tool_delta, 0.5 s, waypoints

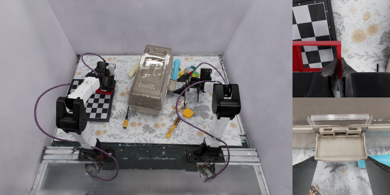R 171 861 603, -95 20 25, 26 2 97, 89. L -242 849 582, 10 85 52, 99 -1 -17, 5. Camera 947, -2 86 52, 100 2 0

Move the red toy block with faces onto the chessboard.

R499502501499499497489 L443490450510504488495
